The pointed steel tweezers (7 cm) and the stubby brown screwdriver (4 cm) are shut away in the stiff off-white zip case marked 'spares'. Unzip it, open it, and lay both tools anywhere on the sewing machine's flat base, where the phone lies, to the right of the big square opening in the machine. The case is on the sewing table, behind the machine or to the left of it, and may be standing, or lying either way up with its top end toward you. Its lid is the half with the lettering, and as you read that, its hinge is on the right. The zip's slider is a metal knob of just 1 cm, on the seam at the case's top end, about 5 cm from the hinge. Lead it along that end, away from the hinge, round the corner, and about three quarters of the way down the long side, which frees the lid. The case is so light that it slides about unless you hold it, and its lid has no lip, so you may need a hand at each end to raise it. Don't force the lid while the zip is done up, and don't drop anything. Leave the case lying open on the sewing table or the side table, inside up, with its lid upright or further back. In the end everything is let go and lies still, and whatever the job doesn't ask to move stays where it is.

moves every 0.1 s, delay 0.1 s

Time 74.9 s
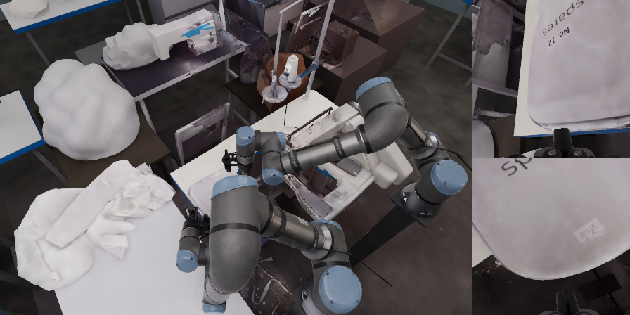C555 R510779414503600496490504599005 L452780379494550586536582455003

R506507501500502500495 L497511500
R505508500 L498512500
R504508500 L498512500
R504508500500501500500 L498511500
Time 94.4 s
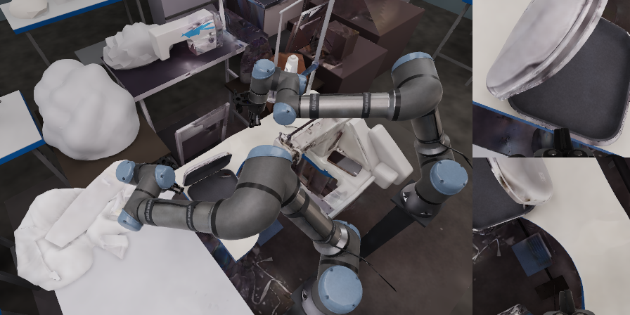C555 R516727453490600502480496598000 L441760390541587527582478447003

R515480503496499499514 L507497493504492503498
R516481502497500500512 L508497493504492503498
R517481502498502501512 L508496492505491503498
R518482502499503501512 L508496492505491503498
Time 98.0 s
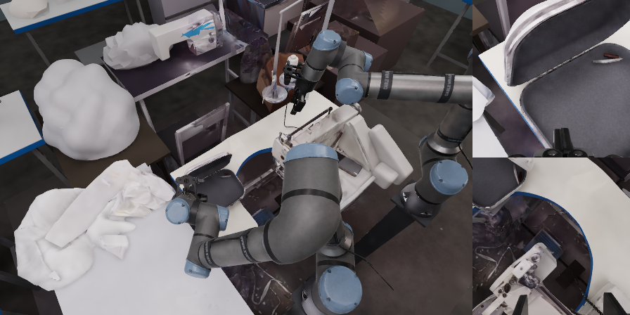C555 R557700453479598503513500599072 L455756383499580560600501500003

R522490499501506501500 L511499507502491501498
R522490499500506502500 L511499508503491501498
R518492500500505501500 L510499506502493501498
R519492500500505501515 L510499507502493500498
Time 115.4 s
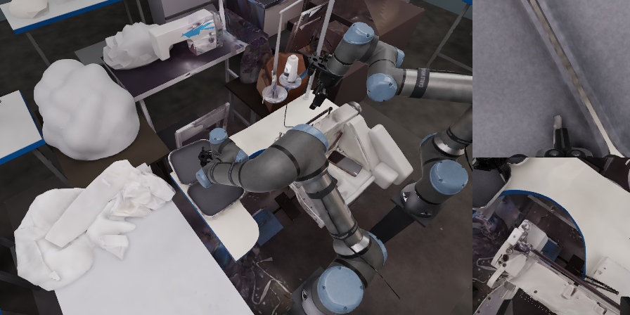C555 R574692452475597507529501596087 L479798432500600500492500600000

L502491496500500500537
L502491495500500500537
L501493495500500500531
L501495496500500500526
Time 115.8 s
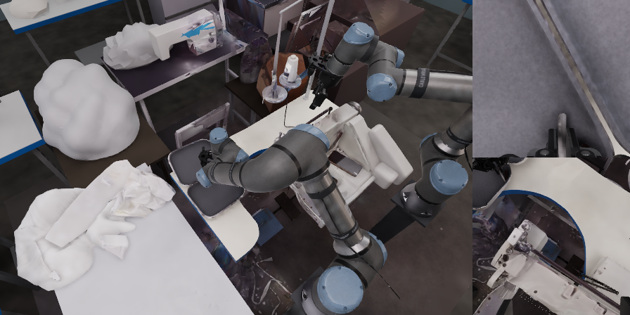C555 R574692452475597507529501596087 L480797431500600500492500600015

L501496496500500500522
L501496496500500500507
L501497496
L501497496
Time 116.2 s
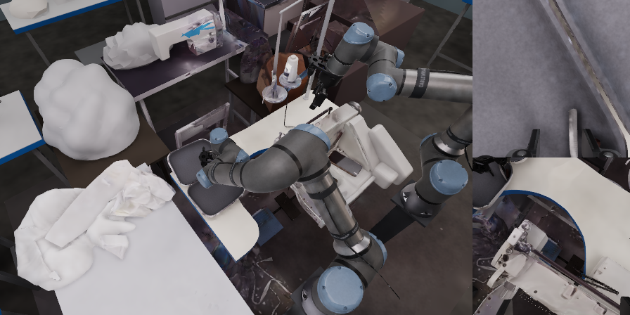C555 R574692452475597507529501596087 L481797430500600499492501600038

L501497496
L501497496
L500497496
L500497497
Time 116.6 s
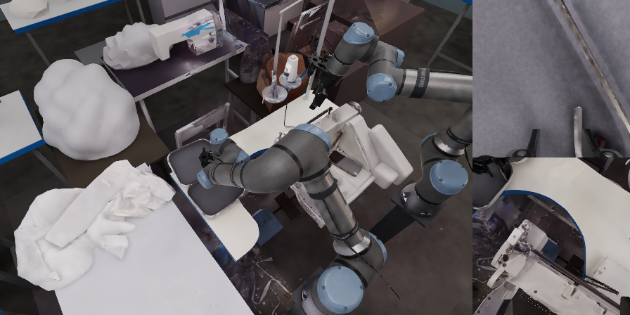C555 R574692452475597507529501596087 L481797429501600499492501600038

L500497498
L500497499
L499497499
L499498499
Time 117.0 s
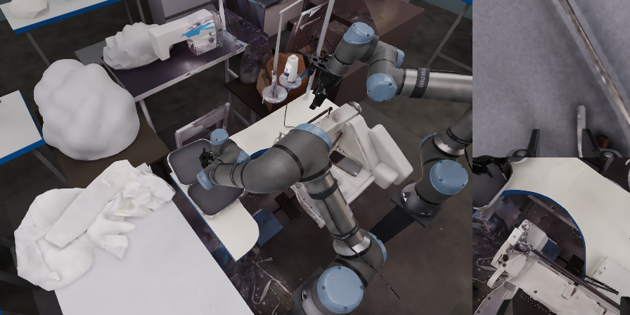C555 R574692452475597507529501596087 L481796429501600499492501600038

L499498500
hold
hold
hold
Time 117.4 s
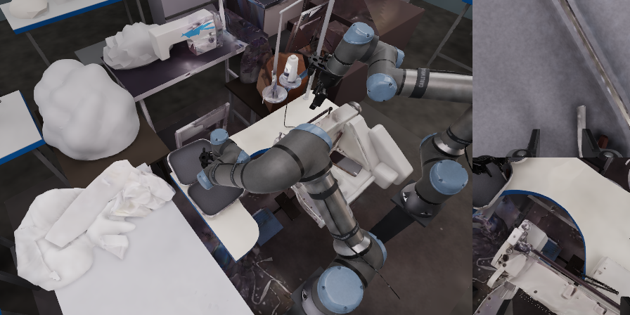C555 R574692452475597507529501596087 L481796429500600500492500600038

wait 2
L500501502500499500500
L499502503500498500500
L499502504500497500500
L499503504500496500500
L500504503
L501505503
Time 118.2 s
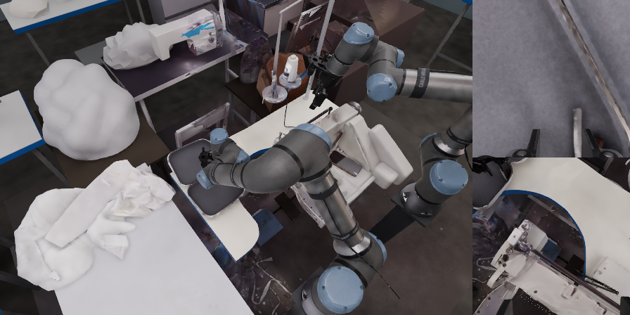C555 R574692452475597507529501596087 L480796430500600500490500599037

L501505502
L501506501
L501506500
L501506500
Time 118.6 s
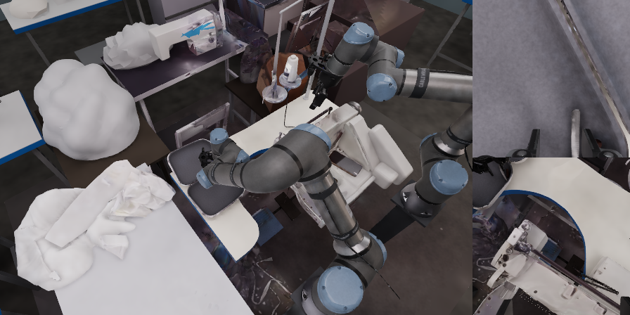C555 R574692452475597507529501596087 L480796430500600500488500599037

L501506500
L501506500
L501507500
L501507500
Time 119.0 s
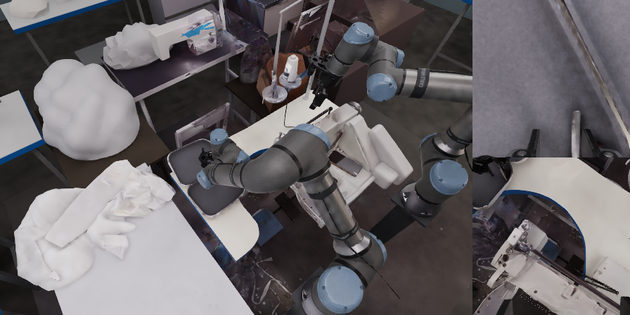C555 R574692452475597507529501596087 L480797430500600500488500599037

L501507500
L501506500500500500482
L501504499500500500482
L501503499500500500463
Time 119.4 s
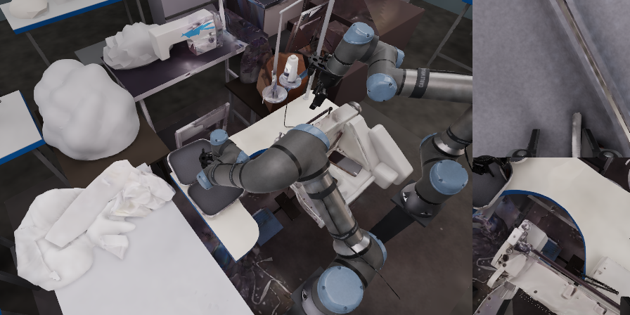C555 R574692452475597507529501596087 L480798430500600500488500599037

L501503499500500500463
L502503499499500500470
L502503499499500500481
L501502499499500500488
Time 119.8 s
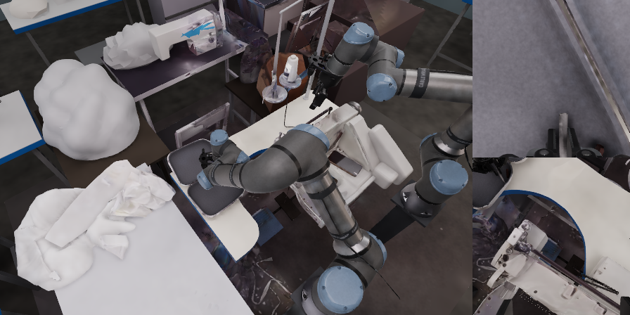C555 R574692452475597507529501596087 L480798430500600500488500599007

L501502499500500500494
L501501500500500500494
L501501500500500500494
hold
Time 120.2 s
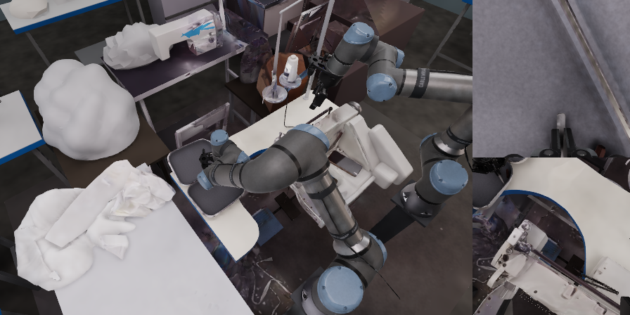C555 R574692452475597507529501596087 L480799430500600500488500599007

hold
hold
hold
hold
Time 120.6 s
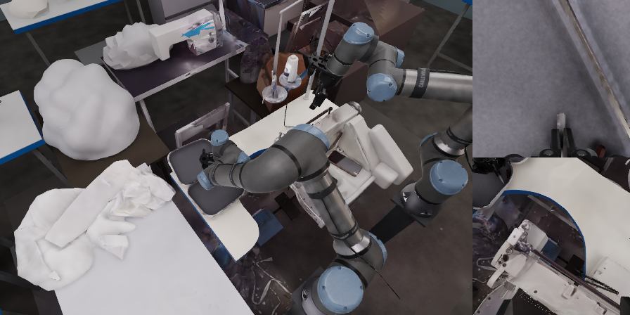C555 R574692452475597507529501596087 L481799430500600499488500599007

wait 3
L499493499
L499487498
L499481498
L498476498
L497473498
L497478498
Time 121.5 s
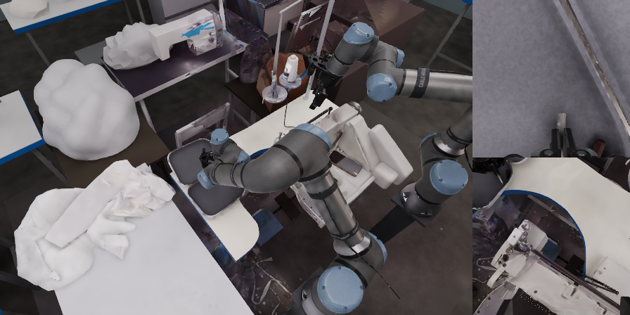C555 R574692452475597507529501596087 L481795429500600499488501599007

L497478498
L497477498
L497475497
L497474497
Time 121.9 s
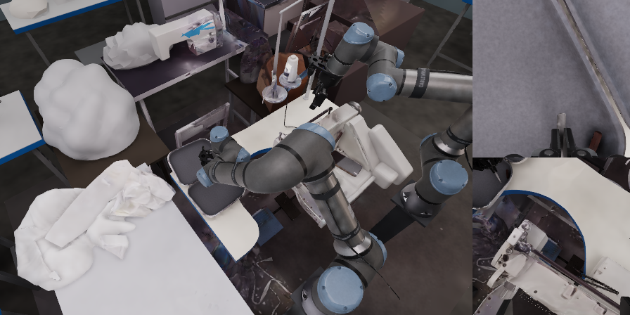C555 R574692452475597507529501596087 L481791428500600499488501599007

L497473497
L497478498
L497483499
L497489500
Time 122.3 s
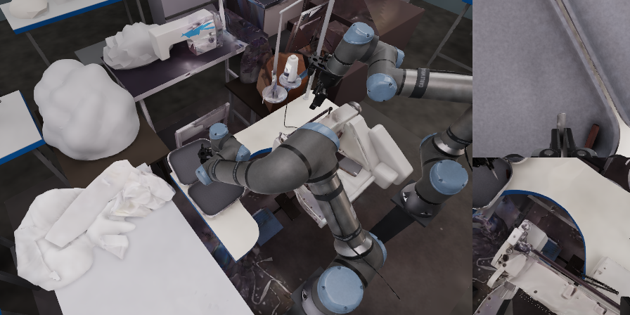C555 R574692452475597507529501596087 L481786428500600499488501599007

L498492500
L498494500
L498495501
L498496501
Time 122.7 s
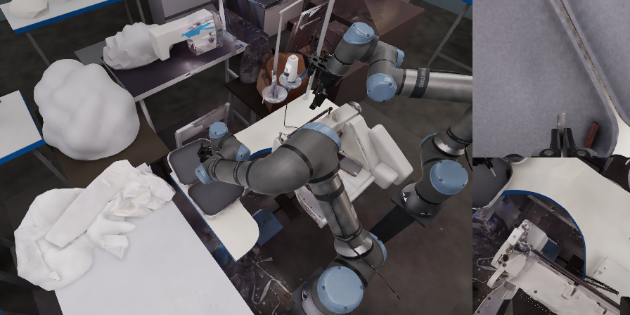C555 R574692452475597507529501596087 L480784428500600499488501599007

L498498500
hold
hold
hold
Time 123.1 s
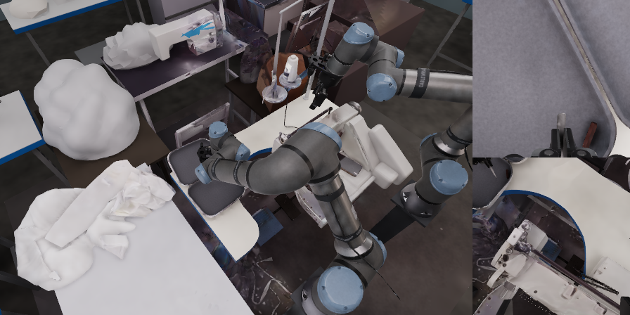C555 R574692452475597507529501596087 L480784428500600500488500599007

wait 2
L505497500
L518487496500499500494
L539473491500497500494
L564457482500494499494
L588444471500492499494
L610435458500490499494
